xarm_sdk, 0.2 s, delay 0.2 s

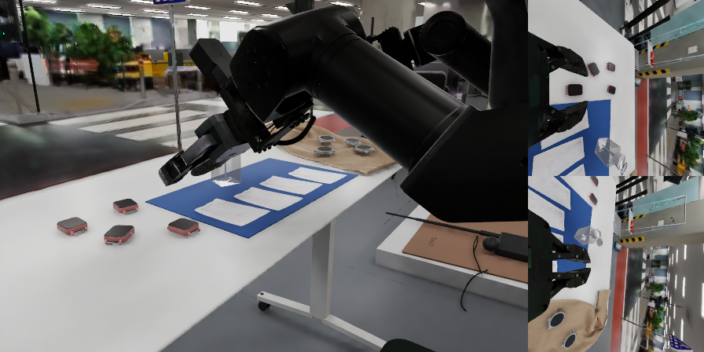R 455 -139 193, 91 4 -41, 7 -100 6, 12. L 434 245 97, 78 3 -63, 3 -100 0, 61. Camera -59 667 306, 57 -76 -30, -80 -60 0
right.set_servo_cartesian([454.7, -139.0, 192.9, 172.0, -65.6, 11.2])
right.set_gripper_position(105)
left.set_servo_cartesian([434.0, 245.2, 97.2, -179.7, -51.1, 1.7])
left.set_gripper_position(551)

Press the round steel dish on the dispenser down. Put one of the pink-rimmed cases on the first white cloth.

right.set_servo_cartesian([505.2, -41.7, 178.1, 178.3, -47.3, 12.5])
right.set_gripper_position(21)
left.set_servo_cartesian([437.1, 240.4, 62.0, -179.9, -39.6, 2.7])
left.set_gripper_position(541)
